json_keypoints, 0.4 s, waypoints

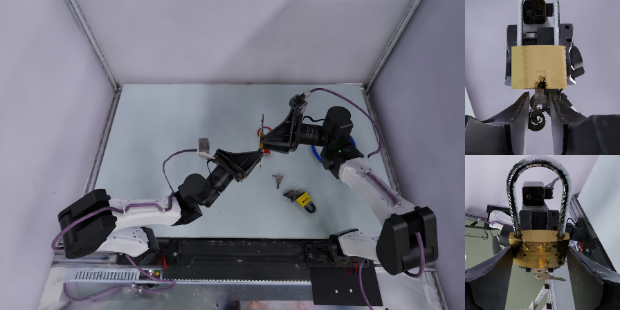R 244 -56 313, 17 98 -2, 29 -8 -95, 57. L 208 -33 301, 73 -63 26, -29 6 96, 20. Camera -186 26 966, 51 1 -86, 1 -100 0
{"right": {"points": [223.5, -174.6, 316.0, 233.1, -53.6, 349.8, 255.7, -59.4, 276.5]}, "left": {"points": [120.1, 42.0, 269.9, 202.5, -32.3, 319.8, 213.8, -34.5, 281.9]}}

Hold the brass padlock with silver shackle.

{"right": {"points": [223.0, -174.1, 314.6, 236.1, -54.3, 328.3, 246.4, -56.8, 294.1]}, "left": {"points": [117.9, 41.6, 274.0, 205.1, -32.5, 311.6, 211.3, -32.0, 292.6]}}
